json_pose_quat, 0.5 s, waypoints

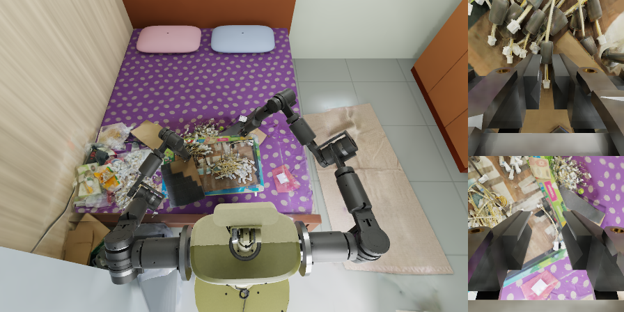R 610 -25 265, 32 34 -89, 91 -37 19, 29. L 572 292 56, 18 -10 -98, -47 -88 0, 9. Camera -135 26 1299, 50 -1 -87, -3 -100 -1
{"right": {"position": [0.610, -0.025, 0.265], "rotation": [0.046, -0.793, -0.561, -0.234], "gripper": 0.029}, "left": {"position": [0.572, 0.292, 0.056], "rotation": [0.025, 0.965, -0.243, 0.099], "gripper": 0.009}}

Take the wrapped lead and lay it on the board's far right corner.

{"right": {"rotation": [0.039, -0.793, -0.560, -0.236], "gripper": 0.031}, "left": {"position": [0.571, 0.293, 0.103], "rotation": [0.026, 0.964, -0.243, 0.101], "gripper": 0.003}}
